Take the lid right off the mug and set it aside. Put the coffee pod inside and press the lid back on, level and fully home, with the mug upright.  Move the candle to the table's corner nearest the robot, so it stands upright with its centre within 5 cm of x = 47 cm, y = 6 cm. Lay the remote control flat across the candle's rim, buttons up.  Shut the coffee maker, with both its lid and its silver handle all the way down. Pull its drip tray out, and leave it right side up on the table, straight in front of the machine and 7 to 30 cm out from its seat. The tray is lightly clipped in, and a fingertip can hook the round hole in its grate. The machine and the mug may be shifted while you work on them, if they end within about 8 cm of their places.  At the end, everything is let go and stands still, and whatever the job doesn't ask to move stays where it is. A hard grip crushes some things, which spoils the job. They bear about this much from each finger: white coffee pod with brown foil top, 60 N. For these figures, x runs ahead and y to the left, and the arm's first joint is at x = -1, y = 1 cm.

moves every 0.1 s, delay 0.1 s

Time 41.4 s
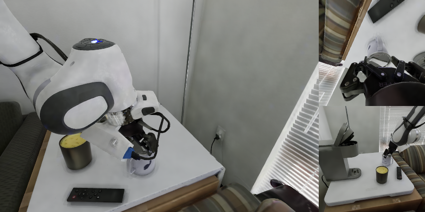C527 R489590347518594528416500554087e425456262

R498499497492500505490
R498500496491500505490
R498501496490500505490
R498502497489500505490
R499502498489500504490
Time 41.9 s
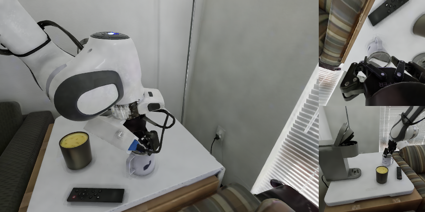C527 R489590346510598520416498554087e425456262

R500502499490501504490
R502503501493501501490
R503504502495501499490
R504505503496501498490
R504505503497502497490
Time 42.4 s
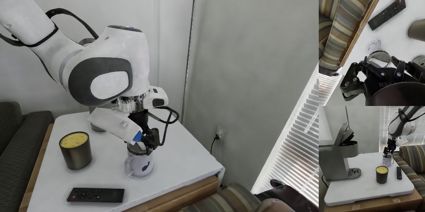C527 R488588345503599512415497553087e424456263

R504505503498502497490
R504506503498502497490
R504506503498501497490
R503505502
R502505501
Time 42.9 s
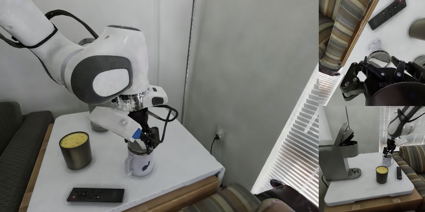C527 R488589346506599509416500554087e423457264

R501504500
R501503499
R502502498
R501502498
R501502499
R501502499
R502502499
R502502499
R502502499
R502502499
R502502499
R501501499500500500514
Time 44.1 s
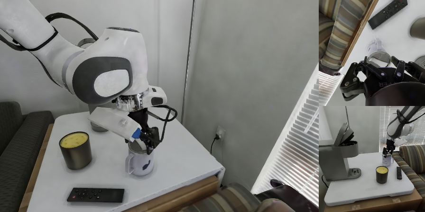C527 R488589346506599509416500554087e423458265

R500500500
R497499495
R495497491
R495484492
R495471492
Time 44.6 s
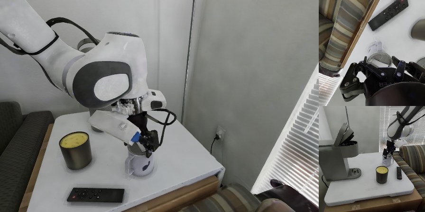C527 R488592345505600507416501554089e423458265

R487460497
R477453499501500500500
R456457505500500501500
R438463509498500503500
R423469513497500503500
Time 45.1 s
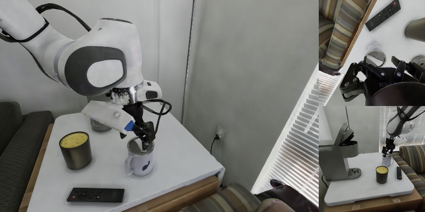C527 R482585347506600507416501554089e420454264

R416472514496500503500
R418474514496500503500
R422474512497500503500
R435475508497500502500
R446476504
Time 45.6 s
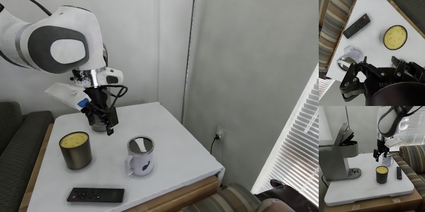C527 R453581357502600502416501554089e408450267

R461478500499500502500
R472480497
R484481494
R490482492
R493483492
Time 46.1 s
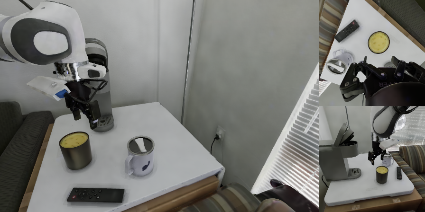C527 R441579360501600500416501554089e402448268

R494483492
R494483492
R494483492
R494484492
R495487494
R496491497
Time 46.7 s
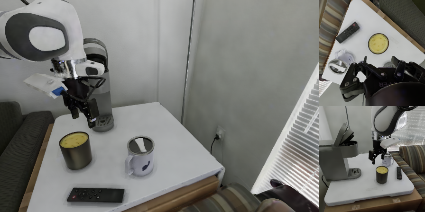C527 R440577359501600500416501554089e402446266

R498496499
hold
R501503502
R502504503
R502503503
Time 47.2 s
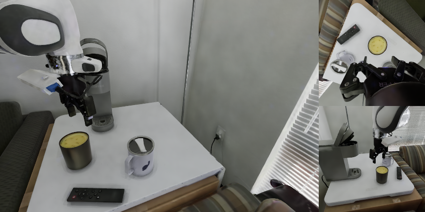C527 R439574358500600500416500555089e402444264

R502503504
R501503504
R501503504
R501503504
R501502504
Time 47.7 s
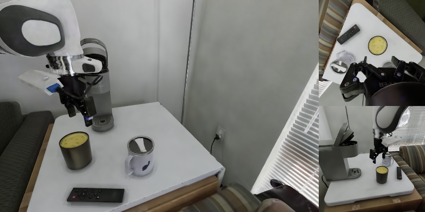C527 R439574357500600500416500554089e402444264

R502501504
R502500504
R501500503
hold
hold
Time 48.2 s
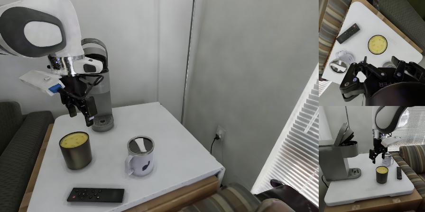C527 R439575358500600500416500554089e402445265

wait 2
R500509500
R499518500
R499527501
R499533502
R499532503
R499529504
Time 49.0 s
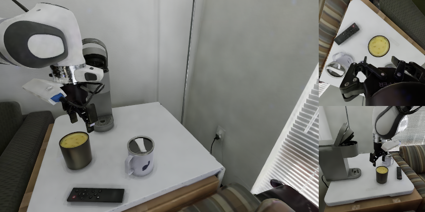C527 R439583357500600499416500554089e403448268

R500524505
R500521505
R499520504
R498520503
R496516499
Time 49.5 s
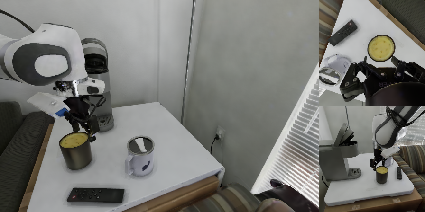C527 R439591357500600499416501554089e404453271

R494511496
R493506493
R491502490
R492500491
R493498492
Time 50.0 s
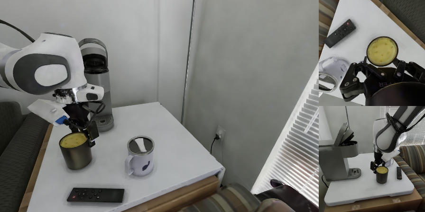C527 R438596357500600499416501554089e404455272

R495496493
R495495494
R495495494
R496495494
R497495495
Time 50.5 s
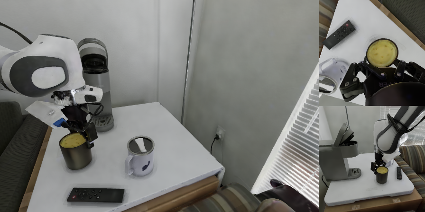C527 R437596356500600500416500554089e404454272

R498496497
R499497499
hold
hold
R500502501
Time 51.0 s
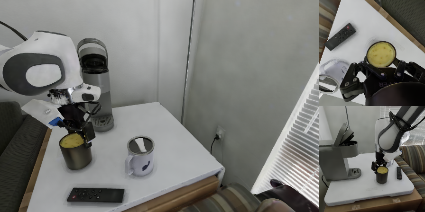C527 R436594354500600501416499554089e404452271

R500502501
R500502501
R501502501
R500502501
R500502501
R501502501
R501502501499500500460
R500502501499500500460
R501502501499500500460
R501502501499500500460
